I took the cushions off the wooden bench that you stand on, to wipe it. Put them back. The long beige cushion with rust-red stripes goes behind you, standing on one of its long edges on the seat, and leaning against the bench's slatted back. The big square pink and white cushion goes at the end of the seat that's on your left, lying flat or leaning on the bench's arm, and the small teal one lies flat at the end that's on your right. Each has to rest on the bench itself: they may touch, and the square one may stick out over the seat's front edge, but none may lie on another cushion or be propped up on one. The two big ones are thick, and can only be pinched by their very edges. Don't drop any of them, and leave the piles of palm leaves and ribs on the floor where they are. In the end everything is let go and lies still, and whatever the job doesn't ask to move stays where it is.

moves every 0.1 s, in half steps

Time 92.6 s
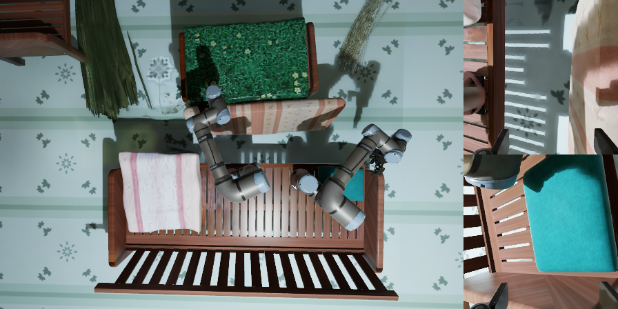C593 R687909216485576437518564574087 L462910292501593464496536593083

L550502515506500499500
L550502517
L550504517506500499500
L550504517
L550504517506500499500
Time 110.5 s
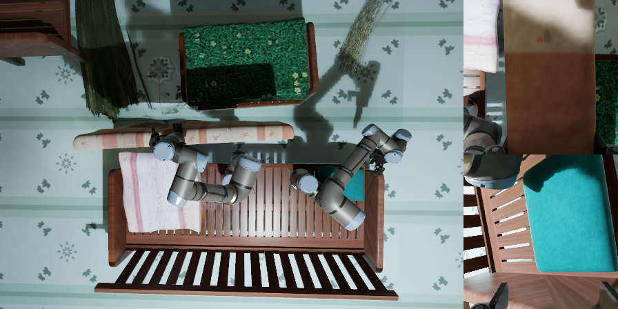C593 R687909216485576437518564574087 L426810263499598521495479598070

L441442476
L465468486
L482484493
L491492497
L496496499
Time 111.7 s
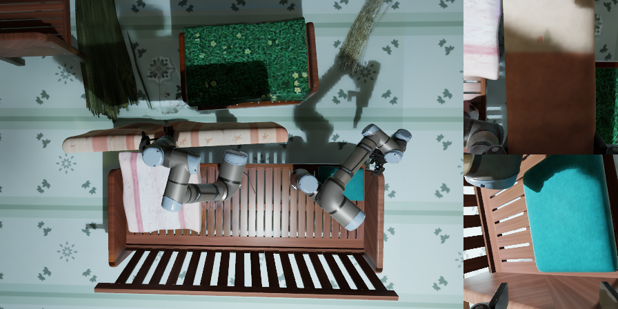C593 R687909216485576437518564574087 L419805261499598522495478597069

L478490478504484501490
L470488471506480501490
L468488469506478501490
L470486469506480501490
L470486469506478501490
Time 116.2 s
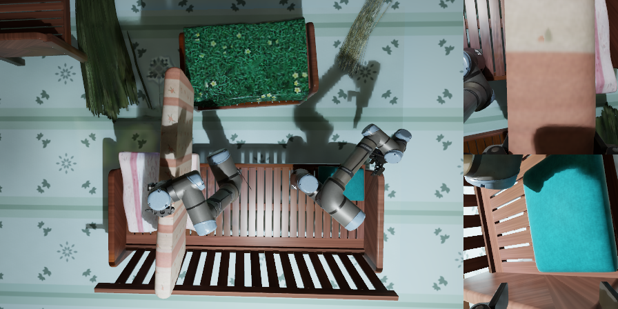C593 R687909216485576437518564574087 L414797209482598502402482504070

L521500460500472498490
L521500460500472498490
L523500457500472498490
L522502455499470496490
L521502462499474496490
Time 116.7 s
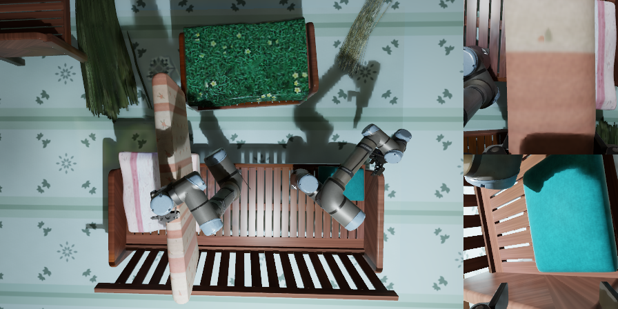C593 R687909216485576437518564574087 L417797203483599499402483490070

L521502460499474496490
L521502460499472496490
L521502458500472498490
L522502455500470498490
L518502462500474498490
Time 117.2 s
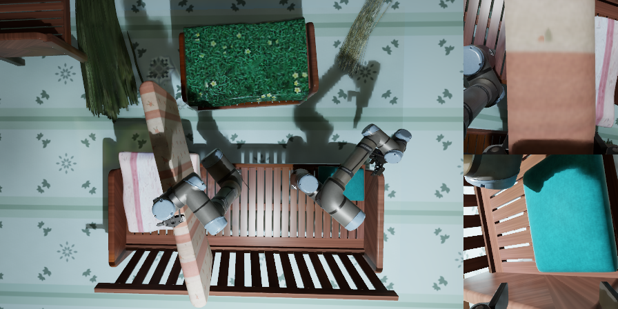C593 R687909216485576437518564574087 L420797196485599497404484476070

L518502462500474498490
L517502460500472498490
L519502458500470498490
L520502456500468498490
L518502464500474498490
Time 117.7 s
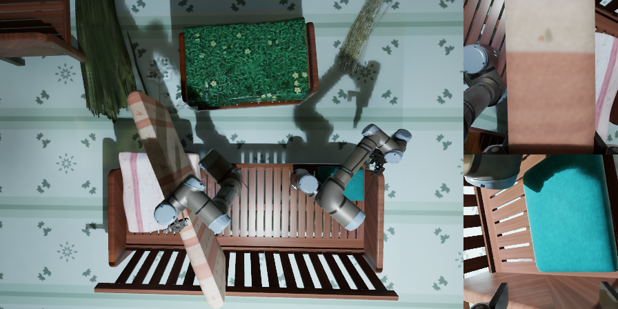C593 R687909216485576437518564574087 L422798190486599495408485463070

L518502462502474498490
L518502462502474498490
L519504458502472498490
L520502456500470498490
L518502462500474500490
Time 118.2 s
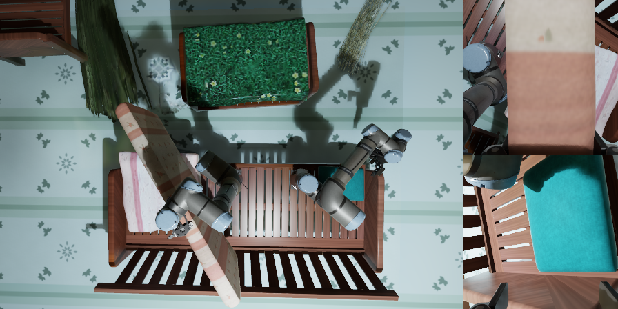C593 R687909216485576437518564574087 L425798185488599493414486450070

L518502462500474500490
L517502460500474500490
L517502458500474500490
L518502456500472498490
L517502458500474498490
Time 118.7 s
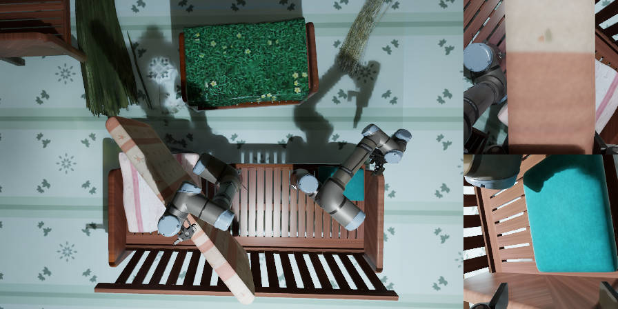C593 R687909216485576437518564574087 L427798179488599492421486440070

L517502458500474498490
L516502456500474500490
L516502454500474500490
L518502454500472500490
L518502454500474500490
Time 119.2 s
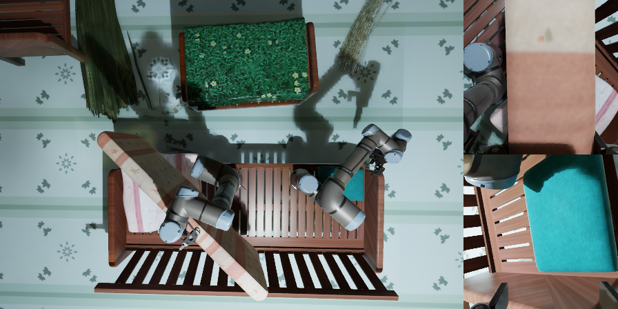C593 R687909216485576437518564574087 L429799172490599490431486429070

L518504454500472500490
L518504454500474500490
L518504452500472500490
L518502452500472500490
L518502452500472498490
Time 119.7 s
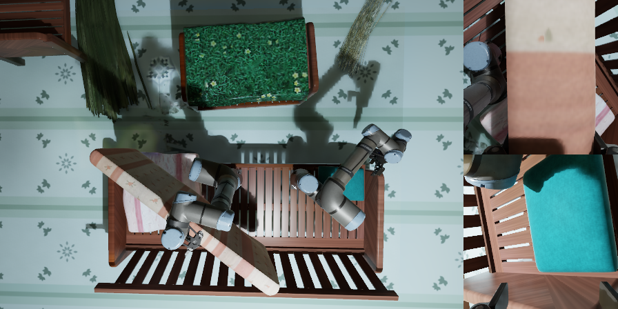C593 R687909216485576437518564574087 L432799165491599489442486420070

L514502463500480498490
L516502463500480498490
L518502462502482500490
L519502458502480500490
L520504456502478500490
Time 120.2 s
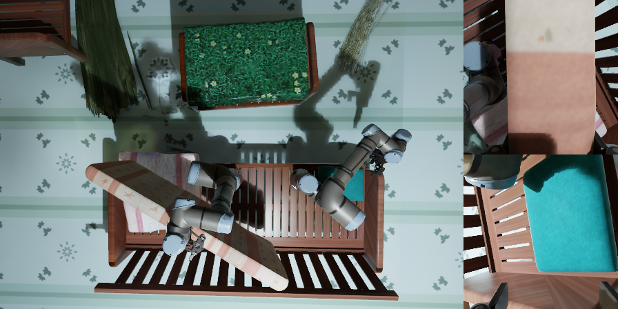C593 R687909216485576437518564574087 L434799159493599488451486414070

L520504456500478500490
L522504455500478500490
L518502462500482500490
L520502464500484500490
L522502464500484500490
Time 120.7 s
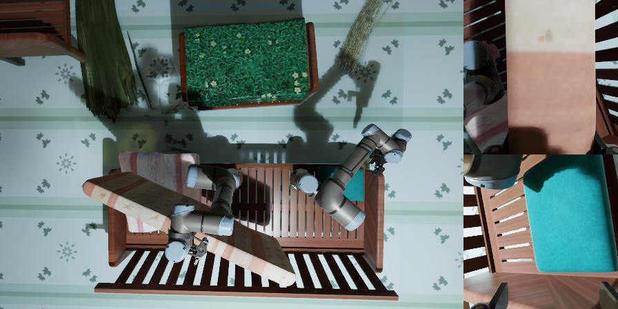C593 R687909216485576437518564574087 L437800154494599488460486410070

L523504459500484500490
L525504457500484500490
L525504457502484500490
L527504457502484498490
L527504457502484498490
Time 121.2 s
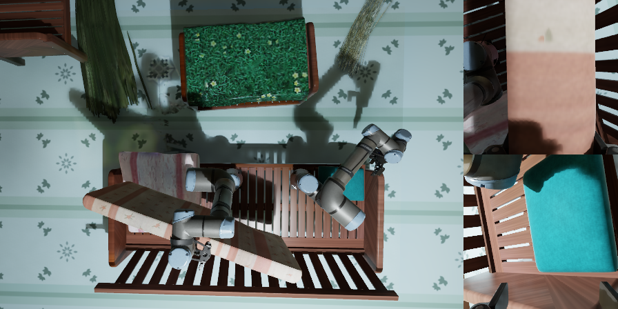C593 R687909216485576437518564574087 L440800148495599488467487406069

L527504459500486498490
L527504459500486500490
L529504458500486500490
L529506458500486500490
L529506458500488500490
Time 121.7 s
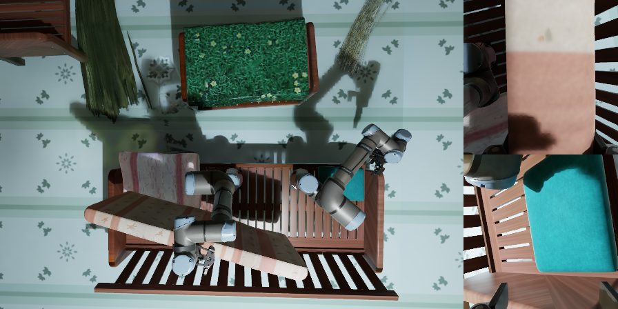C593 R687909216485576437518564574087 L444801142496599487474487404069

L529506458502488500490
L529504456502488500490
L529504456502488500490
L529504458500488500490
L531504458500488500490
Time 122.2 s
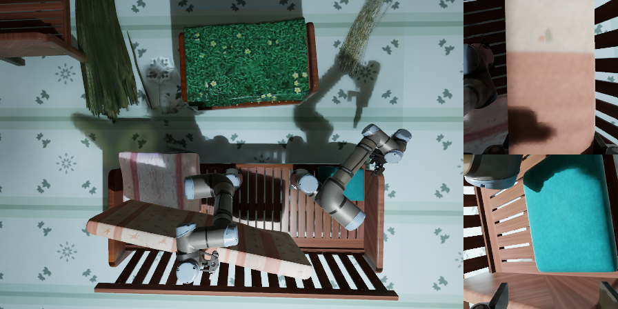C593 R687909216485576437518564574087 L449802135497599488480487403069

L531504458500488500490
L531506458502488500490
L531506458502488500490
L531506458502488500490
L531506460502488498490
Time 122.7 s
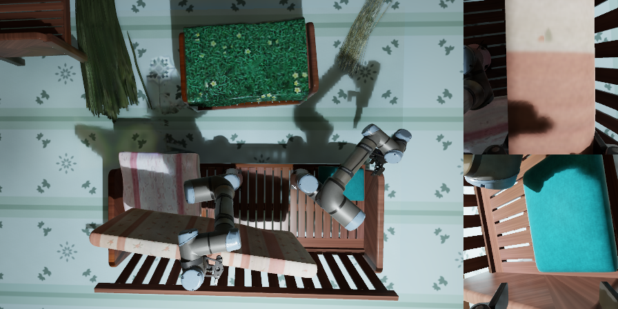C593 R687909216485576437518564574087 L452802130498599488486488402069

L531506460500488498490
L531506460500488498490
L531506460500490500490
L531508460502490500490
L532510462502492500490
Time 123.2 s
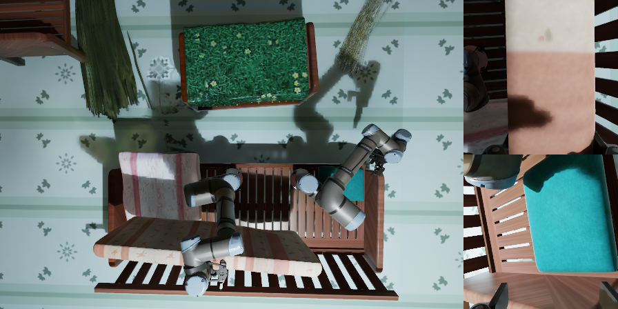C593 R687909216485576437518564574087 L457803123499599488492488401069

L532510462504492499490
L534510461502494500490
L534512461504494499490
L534512461502494500490
L532512464502494500490
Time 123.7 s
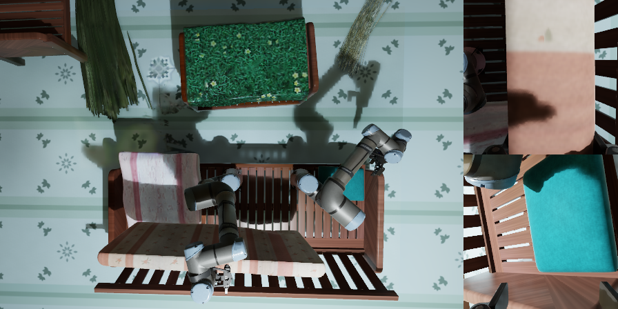C593 R687909216485576437518564574087 L462805118499599489495489401069

L525510471
L526510473
L524510475502496500490
L524510477
L522510478
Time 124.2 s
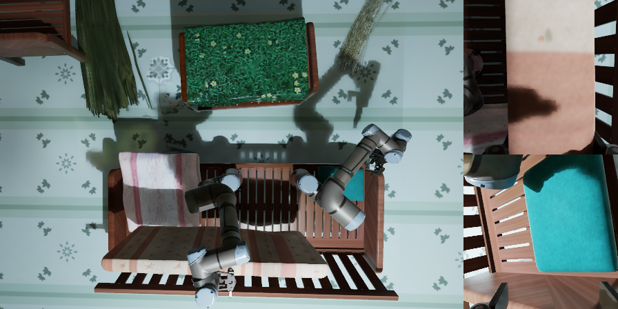C593 R687909216485576437518564574087 L466806114499599490497490401069

L523510480504498499490
L521510480
L519508482
L517508483
L516506485
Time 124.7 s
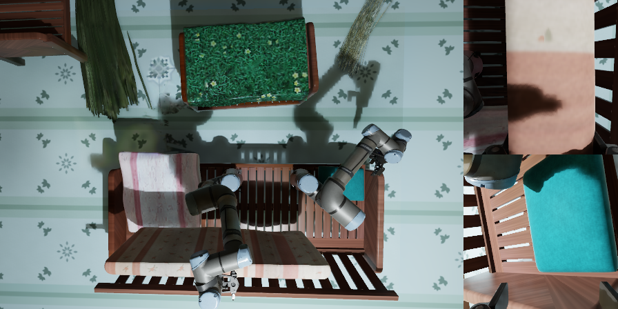C593 R687909216485576437518564574087 L468808111499600491498491400069

L516504487
L514506487
L512506490
L510506490
L510504490502500500490
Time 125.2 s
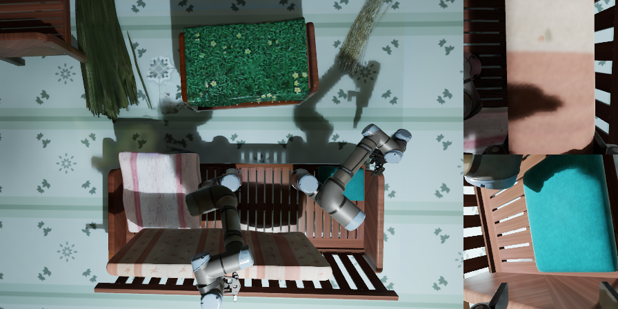C593 R687909216485576437518564574087 L470808109500600491498491400069

L509504492
L509504492
L509502494
L507502495
L507502495
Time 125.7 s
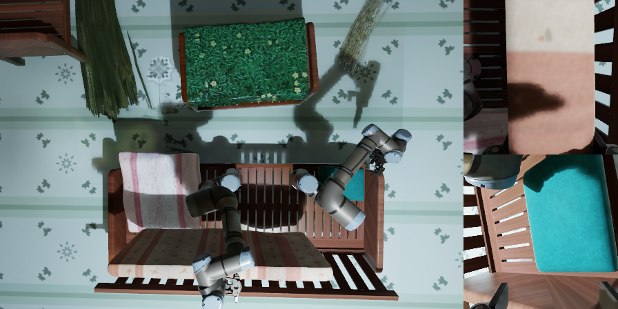C593 R687909216485576437518564574087 L471809108499600492498492400069

L507502495502498500490
L507502495
L509502494
L507502495
L507502495
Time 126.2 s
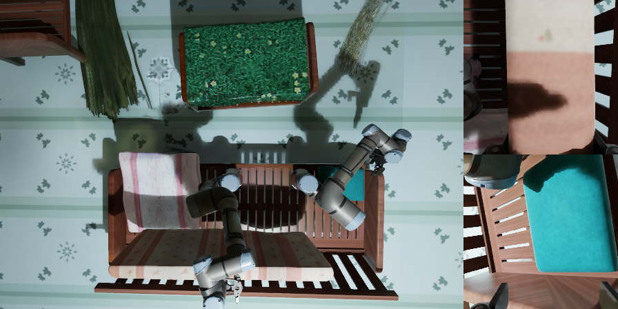C593 R687909216485576437518564574087 L472809107500600492499492400069

L507502495
L505502495
L506502497
L504500497
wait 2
L507502495
L512504490
L518506485502500500490
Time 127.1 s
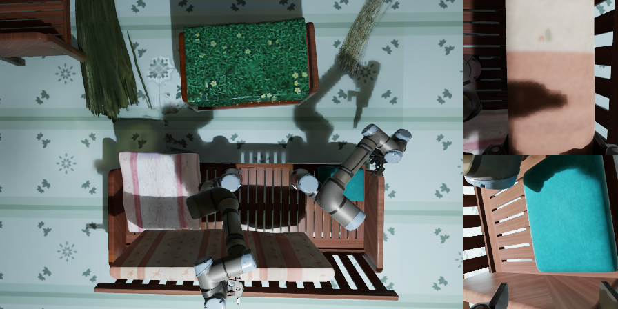C593 R687909216485576437518564574087 L473810106500600493499493400069

L521508482
L523510480
L523510480504500499490
L522510478
L522510478
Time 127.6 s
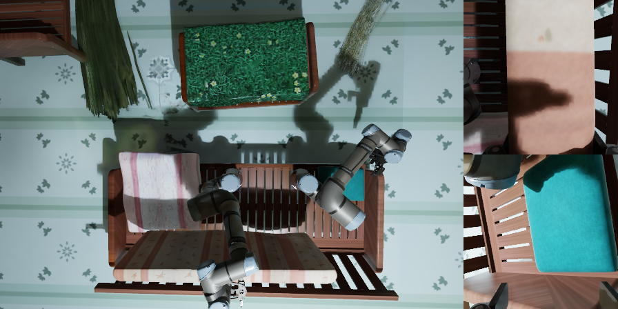C593 R687909216485576437518564574087 L476811103500600494499494400069

L520510478
L521510480
L522508478502500500490
L522510478
L517508483
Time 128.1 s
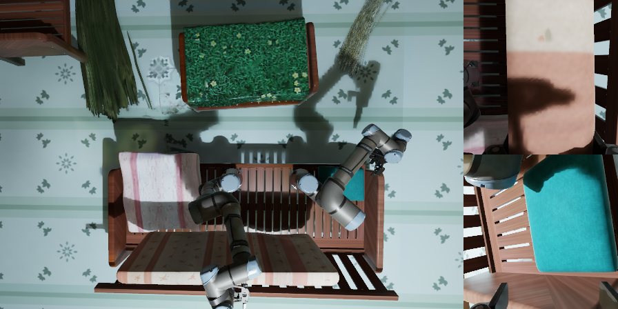C593 R687909216485576437518564574087 L479813100500600495499495400069

L517506483502500500490
L517508483
L519508482504498499490
L521510480
L523510480
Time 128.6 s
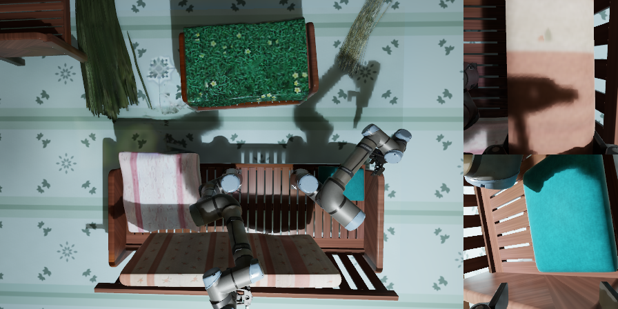C593 R687909216485576437518564574087 L483814097500600497499497400069

L521510480
L523510480
L522510478502500500490
L522510478
L522510478
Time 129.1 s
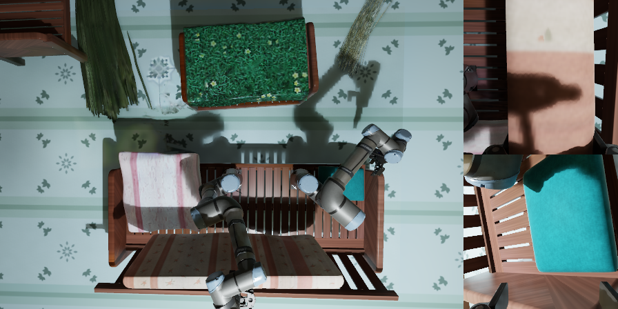C593 R687909216485576437518564574087 L486816094500600498500498400069

L523510480502500500490
L521510480
L523510480504500499490
L523510480
L523510480
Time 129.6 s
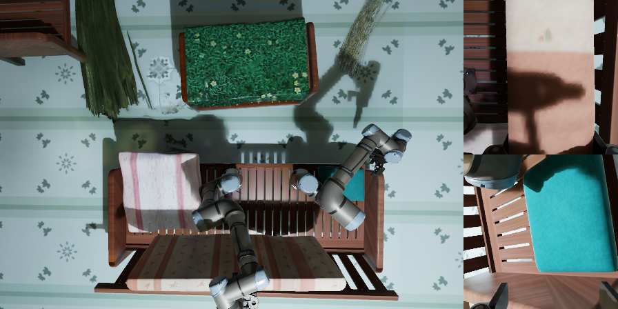C593 R687909216485576437518564574087 L489817091500600499500499400069

L523512482
L521512482502500502490
L523512480
L523512480
L523512480502498500490
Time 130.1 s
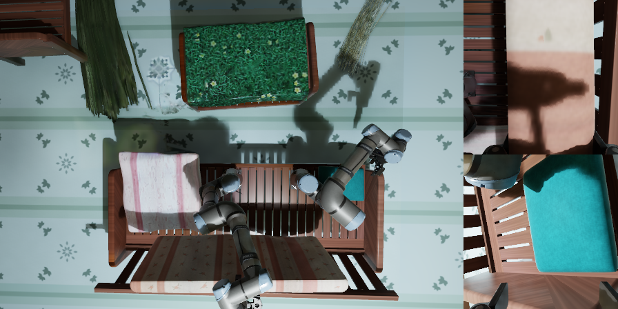C593 R687909216485576437518564574087 L493819088500600501500501400069

L523510480
L523512480504498499490
L523510480
L523512480
L521512482
